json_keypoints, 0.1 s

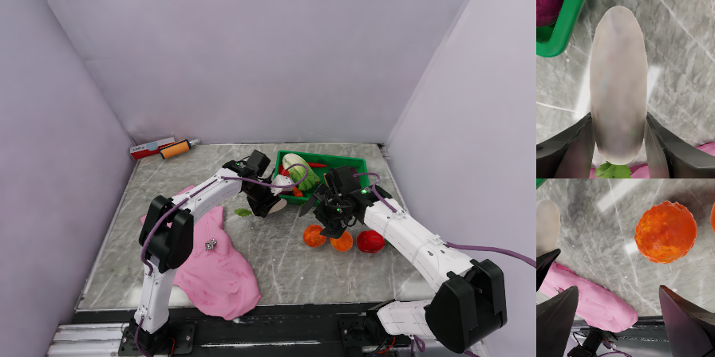R 286 -154 143, 38 21 -90, -55 -73 -40, 84. L 375 1 76, 9 -46 -88, -95 -31 7, 46. Camera -73 5 823, 62 -3 -79, -4 -100 1
{"right": {"points": [239.7, -179.3, 250.9, 314.5, -116.4, 163.9, 257.0, -192.4, 121.9]}, "left": {"points": [364.7, 56.4, 182.2, 343.9, -9.4, 78.7, 406.2, 11.1, 74.0]}}

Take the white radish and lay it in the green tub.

{"right": {"points": [252.5, -180.2, 260.4, 320.8, -98.2, 184.7, 279.5, -178.7, 132.3]}, "left": {"points": [350.4, 62.7, 207.8, 361.1, -12.2, 114.1, 378.4, -2.7, 110.7]}}
